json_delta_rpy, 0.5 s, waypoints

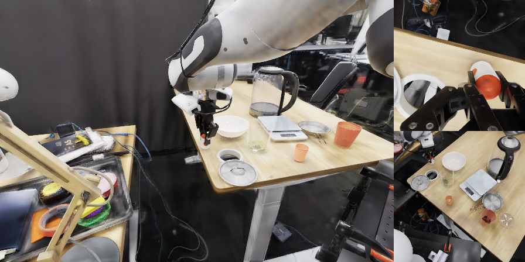R 654 105 36, -1 0 -100, 97 -25 -1, 31. Camera 216 540 411, 65 -59 -48, -67 -74 -1

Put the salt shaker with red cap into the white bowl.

{"arm": {"position": {"x": 0.6, "y": -7.8, "z": 57.4}, "rotation": {"roll": -0.2, "pitch": -0.3, "yaw": 0.4}, "grip": 0.00}}
